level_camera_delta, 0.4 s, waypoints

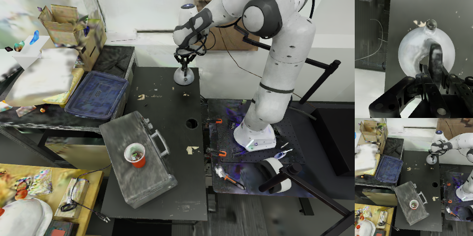R 45 746 905, -1 100 1, -99 -1 -11, 21. Camera 950, 0 83 56, 100 0 0

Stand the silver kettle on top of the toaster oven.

R428403360499459499479
